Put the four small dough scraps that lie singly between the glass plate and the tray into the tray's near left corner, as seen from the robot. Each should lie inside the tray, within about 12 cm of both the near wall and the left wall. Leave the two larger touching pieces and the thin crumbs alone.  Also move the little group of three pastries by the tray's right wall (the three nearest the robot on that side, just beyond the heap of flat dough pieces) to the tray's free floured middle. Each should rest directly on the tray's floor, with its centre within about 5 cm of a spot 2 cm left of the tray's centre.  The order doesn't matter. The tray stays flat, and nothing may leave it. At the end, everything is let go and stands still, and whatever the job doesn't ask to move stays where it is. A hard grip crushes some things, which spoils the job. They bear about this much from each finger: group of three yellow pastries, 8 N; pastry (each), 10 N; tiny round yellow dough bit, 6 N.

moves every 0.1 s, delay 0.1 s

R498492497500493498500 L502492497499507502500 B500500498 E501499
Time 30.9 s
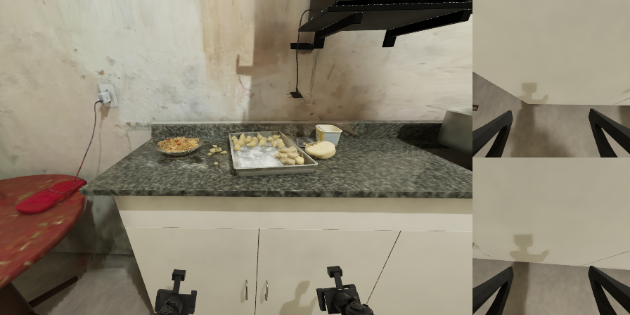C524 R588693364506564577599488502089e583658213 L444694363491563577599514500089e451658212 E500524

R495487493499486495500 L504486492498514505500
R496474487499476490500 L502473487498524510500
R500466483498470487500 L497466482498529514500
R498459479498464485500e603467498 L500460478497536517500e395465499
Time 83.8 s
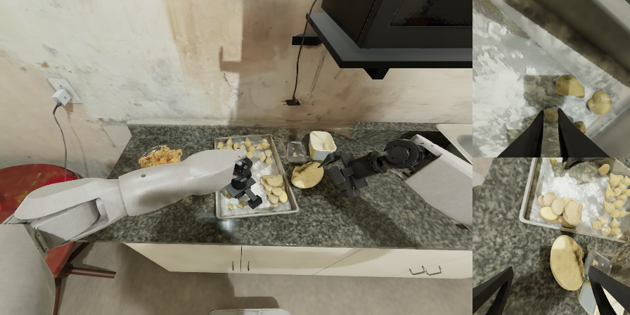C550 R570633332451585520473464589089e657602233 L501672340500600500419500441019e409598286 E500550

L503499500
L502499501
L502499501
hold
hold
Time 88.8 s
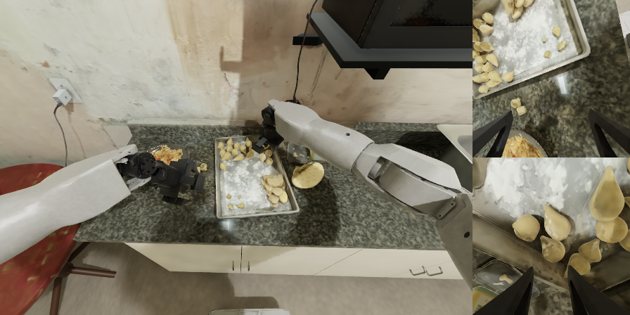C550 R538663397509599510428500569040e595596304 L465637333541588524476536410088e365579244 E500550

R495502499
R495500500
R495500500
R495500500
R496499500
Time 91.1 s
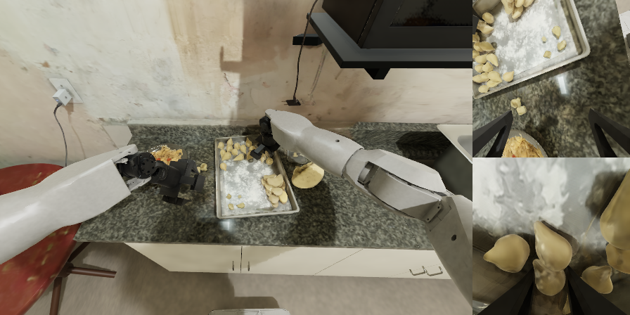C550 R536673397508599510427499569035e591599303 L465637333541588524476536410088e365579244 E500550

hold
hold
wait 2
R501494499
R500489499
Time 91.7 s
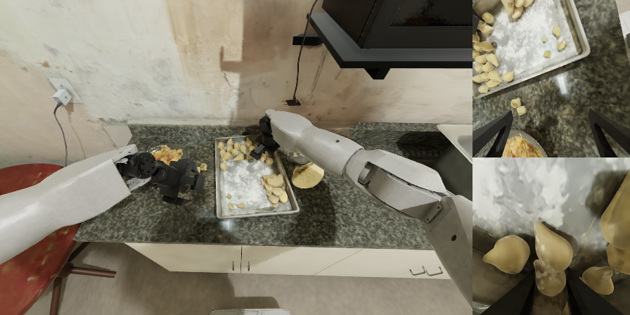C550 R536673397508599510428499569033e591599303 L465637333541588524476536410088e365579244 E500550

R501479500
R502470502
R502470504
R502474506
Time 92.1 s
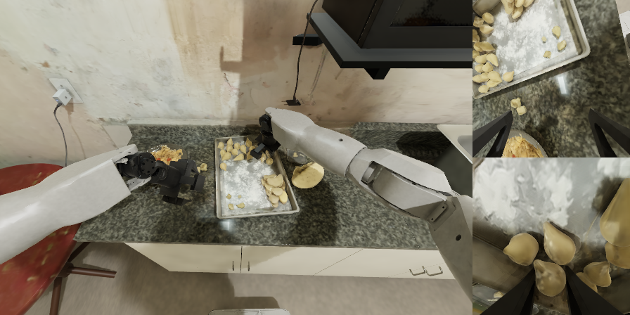C550 R537666396509599509427500569033e593598303 L465637333541588524476536410088e365579244 E500550

R502485503
R501493501
R501496501
R501496501
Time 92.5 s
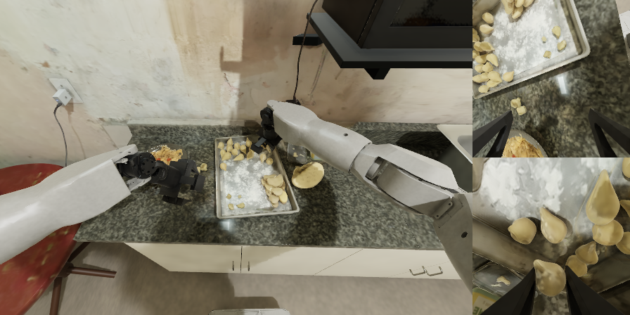C550 R537663397509599510428499569033e594596304 L465637333541588524476536410088e365579244 E500550

R501496501
R501496500
R501498500
hold
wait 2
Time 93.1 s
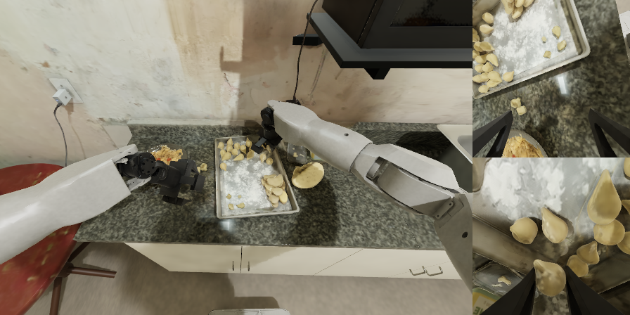C550 R537663397509599510428499569033e595596304 L465637333541588524476536410088e365579244 E500550

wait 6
R492498493
R484498486
R467499473
R455500462
R448502455
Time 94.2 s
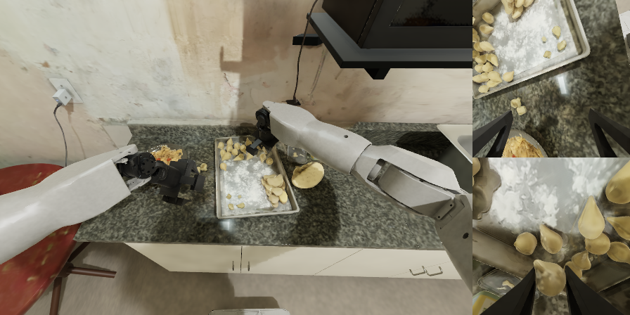C550 R528661389509599510429499571033e595598303 L465637333541588524476536410088e365579244 E500550

R445501454
R447501458e486502502
R450502461e485500503
R466510474
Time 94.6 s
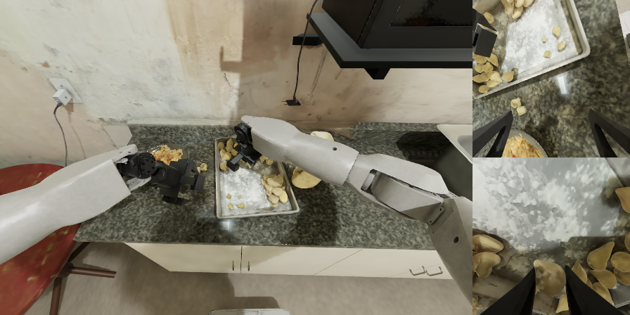C550 R512663373510599509429500570033e592601302 L465637333541588524476536410088e365579244 E500550

R477514487
R489518495
R497519497
R500516498e497498501
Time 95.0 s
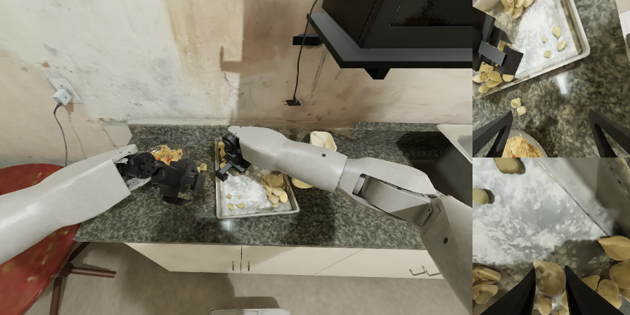C550 R503667367508599510428499569033e588602302 L465637333541588524476536410088e365579244 E500550

R500511500e498495503
R498505502
R498499505
R498499503500500500508
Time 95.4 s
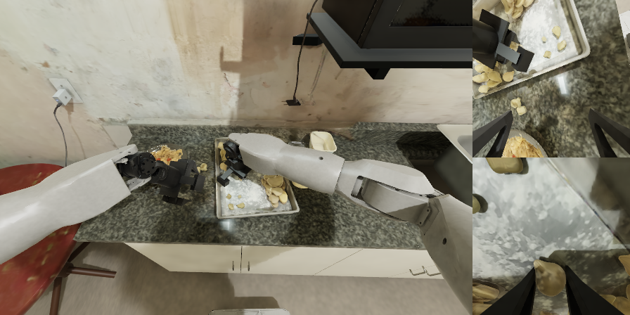C550 R504673366509599509428500569033e588602302 L465637333541588524476536410088e365579244 E500550

R497499501500499500508
R496499501500499500506
R497498500
R497498500
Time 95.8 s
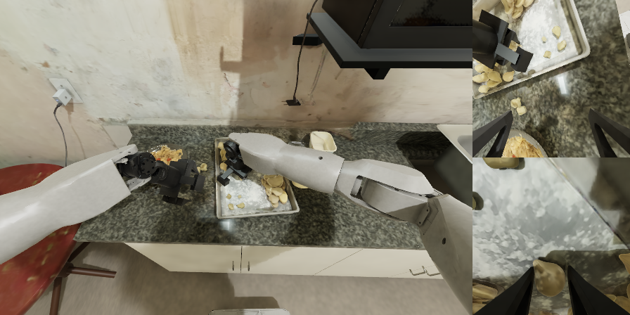C550 R504673367509599509428500569040e588602302 L465637333541588524476536410088e365579244 E500550

R498498501
R498499500
hold
hold
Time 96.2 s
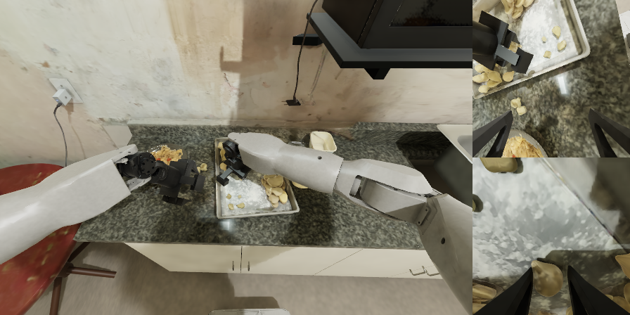C550 R503673367509599509427500569040e588602302 L465637333541588524476536410088e365579244 E500550

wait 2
R501488500
R500476501
R507461505500505501506
R513451509501509502506
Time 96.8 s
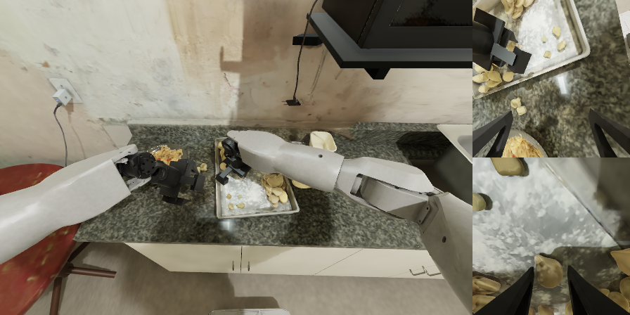C550 R503668366509599508428501569041e588601303 L465637333541588524476536410088e365579244 E500550

R530466516500521503500
R542486521499531504500e525487500
R549501521498535504500e525492497
R553506522498535503500
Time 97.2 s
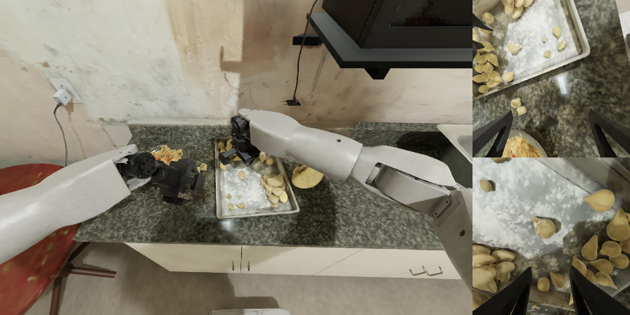C550 R514656373505600505457498590045e595596304 L465637333541588524476536410088e365579244 E500550

R550503523499535504500
R547502522498534505500
R539507515498529503500
R532511510498526503500
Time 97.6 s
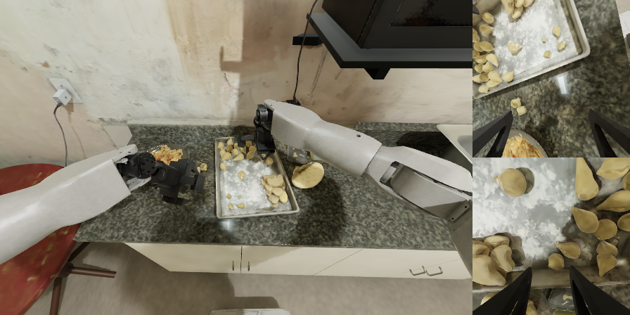C550 R531655383501600502502498600045e602596302 L465637333541588524476536410088e365579244 E500550

R519514505498515502495
R513519501498506501495
R506516500499501500495
R501514498
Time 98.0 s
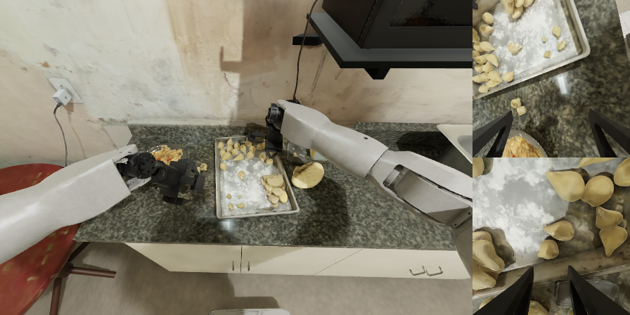C550 R537660386500600501516499599040e603599300 L465637333541588524476536410088e365579244 E500550

R498509497
R497506498
R498503499
R499502499
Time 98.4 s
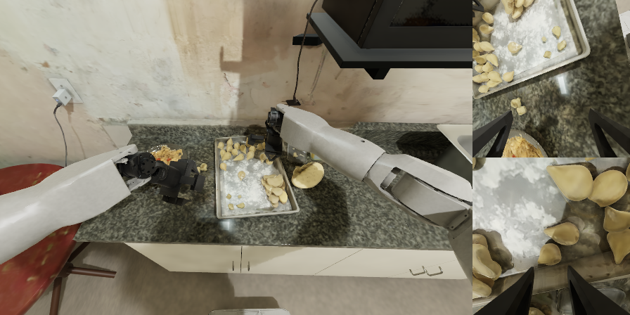C550 R537663385500600501516499599039e603600299 L465637333541588524476536410088e365579244 E500550

hold
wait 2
R498508498
R497516497
R498520496
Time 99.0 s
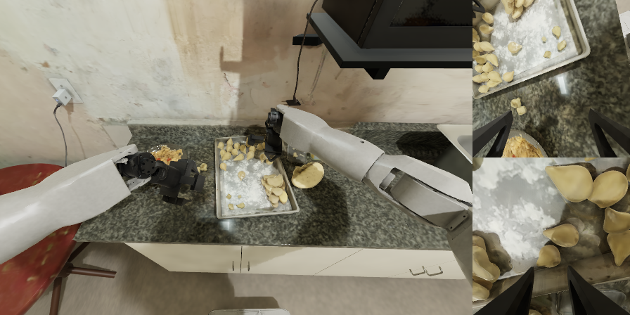C550 R537665386499600501516499599039e602601299 L465637333541588524476536410088e365579244 E500550

R498520496
R499515498
R499511499
R499507499
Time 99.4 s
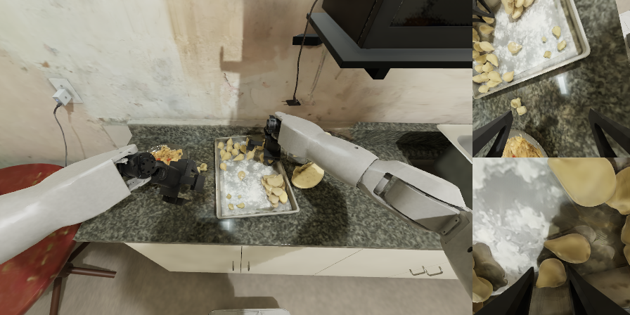C550 R536672385500600501516499599039e600604298 L465637333541588524476536410088e365579244 E500550

R499505499
R500503499500500500495
R500501499500500500495e497505497
R500500500500500500491e498504498
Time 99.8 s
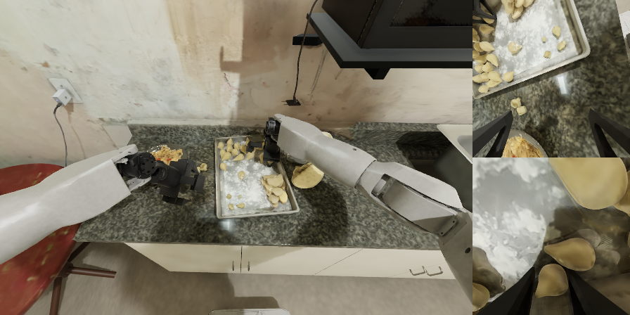C550 R536673385499600501516499599036e599605297 L465637333541588524476536410088e365579244 E500550

R499501499500500500494
R499501498
R499501498
hold
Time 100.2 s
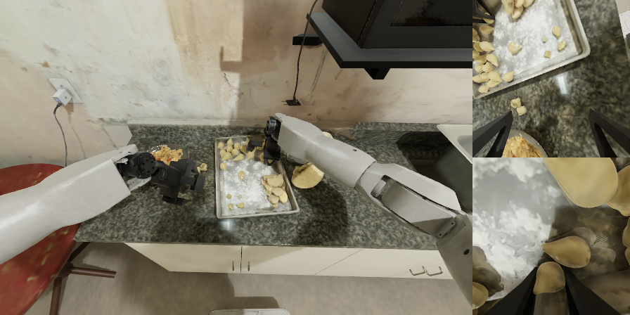C550 R536673385499600501516499599030e599606297 L465637333541588524476536410088e365579244 E500550

hold
R499495499
R499490499
R501479499
R501470501
R505469506
R507473509
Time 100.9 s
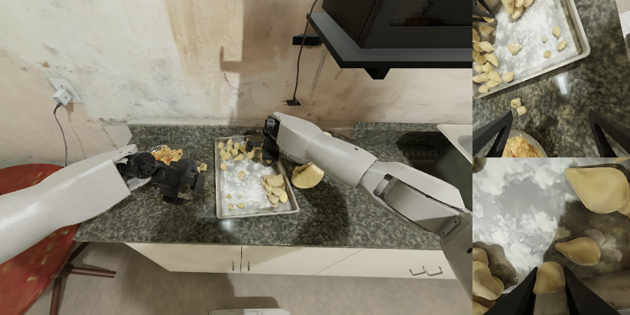C550 R535667383499600499515501599030e601604298 L465637333541588524476536410088e365579244 E500550

R506484506
R505492504
R504496502
R504496502
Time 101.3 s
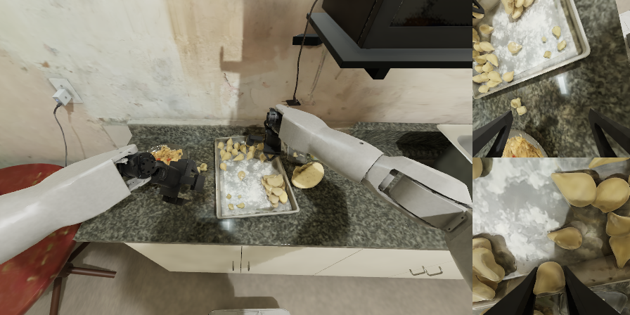C550 R535663384499600500516500599030e602602299 L465637333541588524476536410088e365579244 E500550

R503497502
R502497501
R501498501
hold
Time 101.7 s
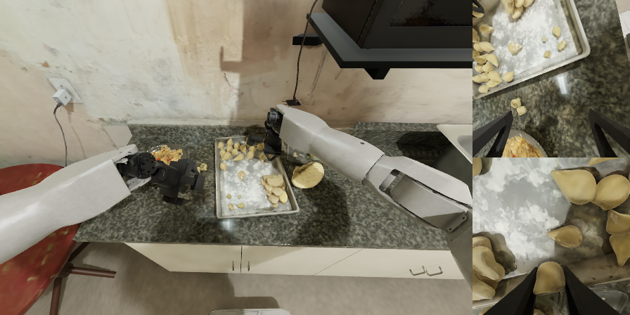C550 R536663384499600500516500599030e602602299 L465637333541588524476536410088e365579244 E500550

R492499494500496500500
R484498487500493500500
R467497474500486500500
R455497464500481500500
R452499461500480500500
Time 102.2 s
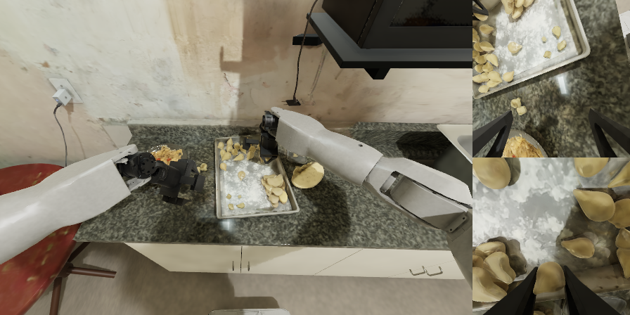C550 R529663378500600500505500600030e602602298 L465637333541588524476536410088e365579244 E500550

R453500465500481501500
R465508476500487501500
R477516485500492500500
R488520492500497500500
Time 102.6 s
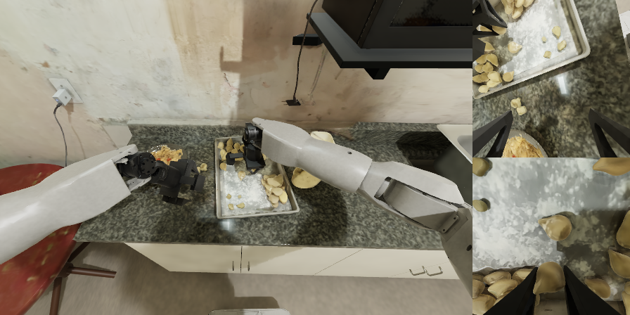C550 R514664366499600501483499599030e600604298 L465637333541588524476536410088e365579244 E500550

R495519495
R498514498
R498510499
R497506500
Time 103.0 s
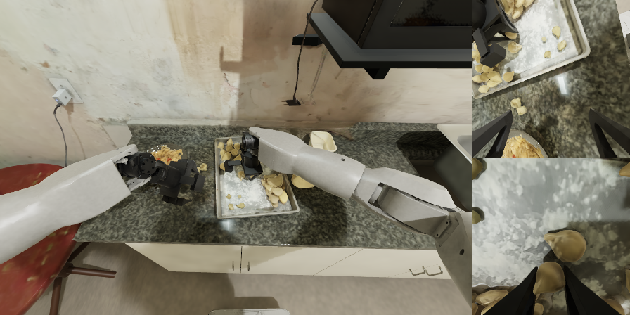C550 R514671364500600500482500598030e598607297 L465637333541588524476536410088e365579244 E500550

R496504499
R496502499500499500508
R496501500500499500508
R496500500500499500506
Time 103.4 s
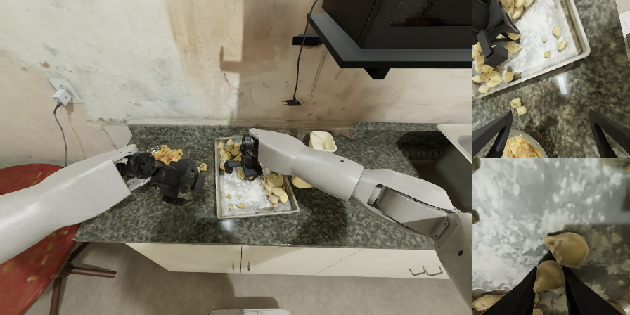C550 R513672364500600500482500598034e597607296 L465637333541588524476536410088e365579244 E500550

R497499500
R497498500
R497498500
R497499500
R498499500
hold
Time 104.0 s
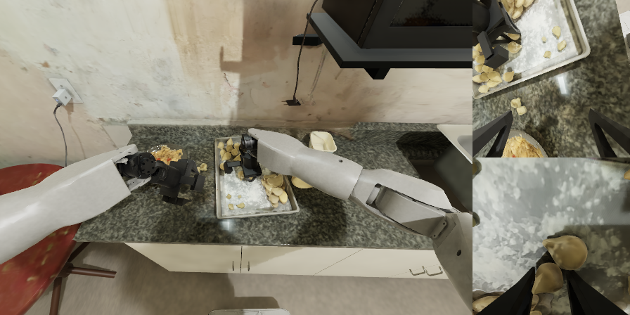C550 R513672364499600500481500598037e597607297 L465637333541588524476536410088e365579244 E500550

hold
hold
R500488500
R500478500
R504463506501497500507
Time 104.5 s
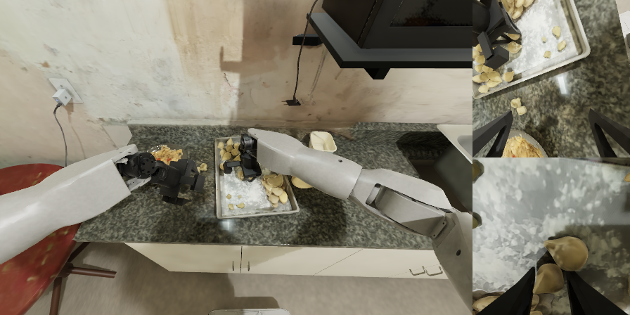C550 R512671363500600499481501598037e597606298 L465637333541588524476536410088e365579244 E500550

R507451512501494501507
R514462521501482501505
R518479526501473500500
R520493527501469500500e506476510
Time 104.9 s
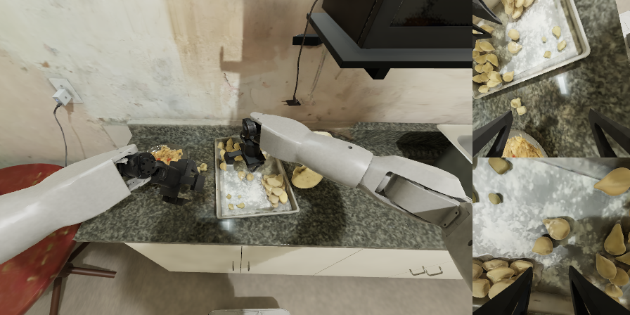C550 R515655370498600501457498590043e600598301 L465637333541588524476536410088e365579244 E500550

R522501526500469500500e504478510
R523498529500469500500
R522494533500469500500
R520494532501469500500
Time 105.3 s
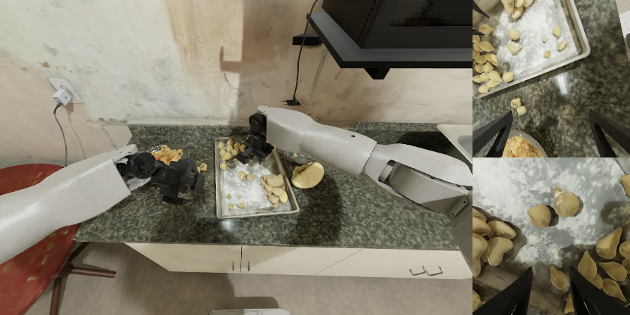C550 R523658380499600499421499561043e600592304 L465637333541588524476536410088e365579244 E500550

R518497528501469500500
R511501520500473500495
R507503514500478500495
R504508510500489500500
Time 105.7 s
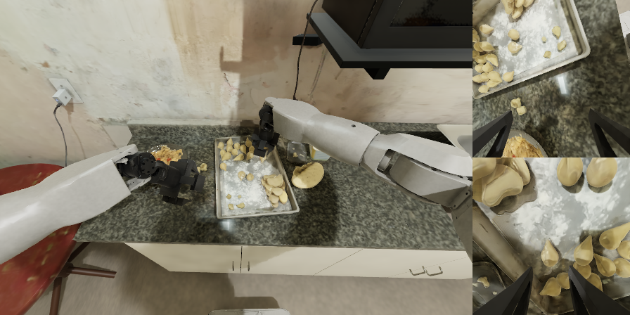C550 R528658388498600499405499530040e599589306 L465637333541588524476536410088e365579244 E500550

R503510508500497500500
R502510504
R499510501
R499508499
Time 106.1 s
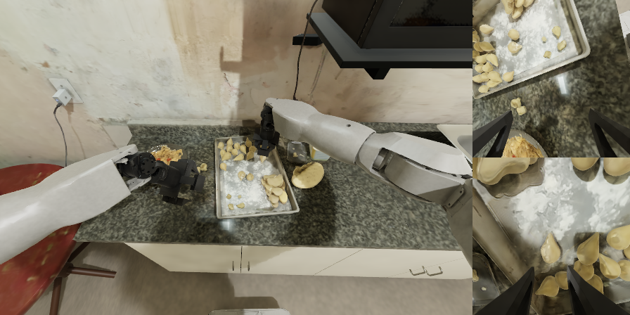C550 R529661391498600500403498524039e596589307 L465637333541588524476536410088e365579244 E500550

R499507498
R499504498
R499502499
hold
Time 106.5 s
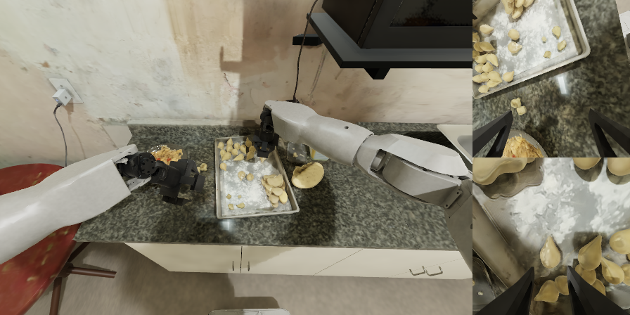C550 R530663391499600500403499524039e596589307 L465637333541588524476536410088e365579244 E500550

hold
hold
hold
hold
hold
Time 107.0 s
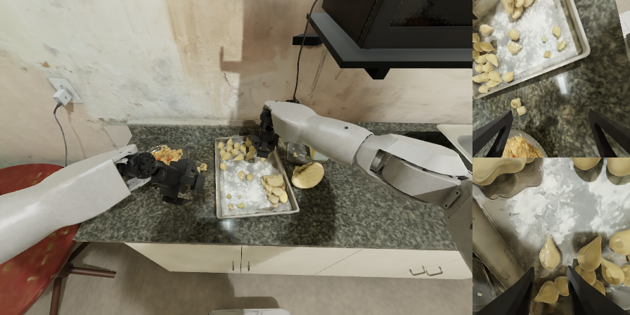C550 R529664391498600500403499524039e596590307 L465637333541588525476536410088e365579244 E500550

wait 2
R500507500
R500514500
R501518499
R500518498
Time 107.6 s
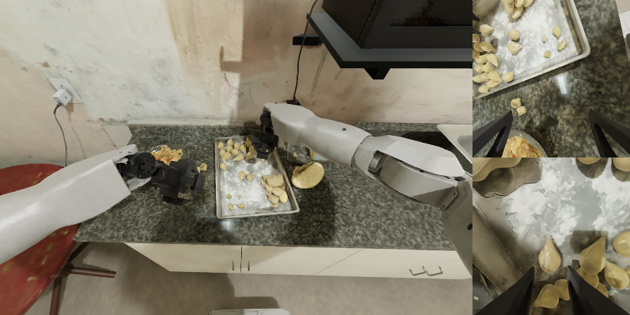C550 R529667391498600500403498524039e595591307 L465637333541588524476536410088e365579244 E500550

R500513499
R499508500
R499505500
R500504500
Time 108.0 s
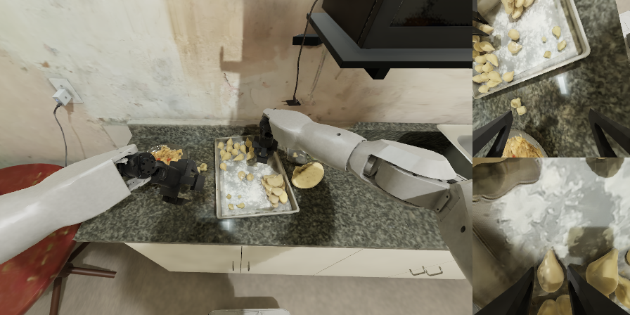C550 R529672391498600500403499524039e593593306 L465637333541588524476536410088e365579244 E500550

R500502500500500500495
R500500500500500500495
R500499500500500500491
R500498500500500500494
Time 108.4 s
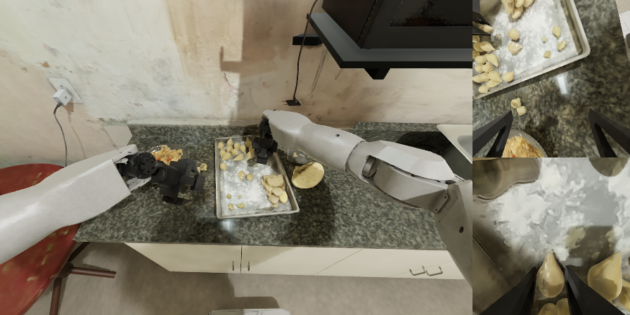C550 R529673391498600500403499524031e593593306 L465637333541588524476536410088e365579244 E500550

hold
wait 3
R500494500
R500488500
R502479501
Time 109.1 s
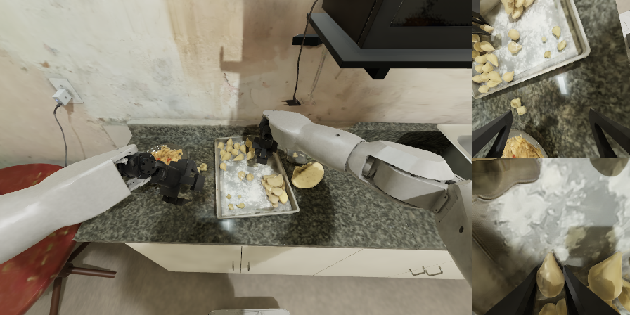C550 R530673390500600499403500524029e593593306 L465637333541588525476536410088e365579244 E500550

R501471502
R503471505
R504476505e509484504
R504488502e506489503
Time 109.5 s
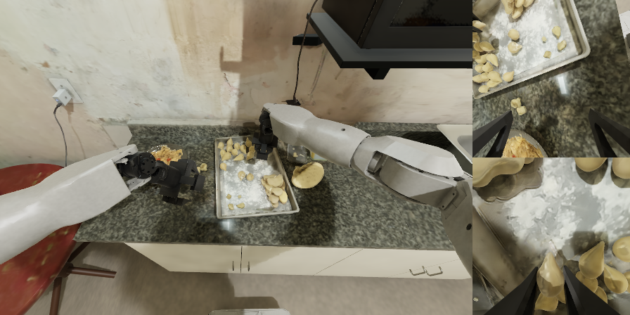C550 R529665390499600499403499524029e595590307 L465637333541588525476536410088e365579244 E500550

R503494501
R502497501
R502498500
R503498501
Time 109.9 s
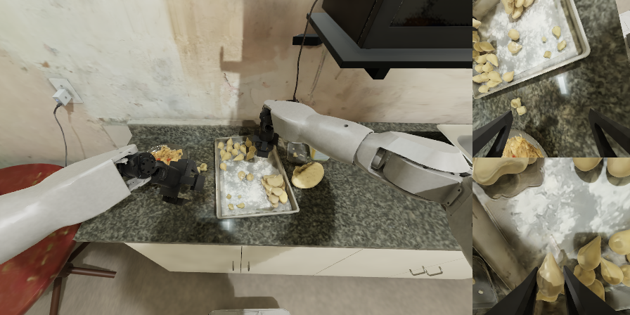C550 R529663391499600500403499523029e596588308 L465637333541588525476536410088e365579244 E500550

R503498501
R502499501
hold
hold
hold
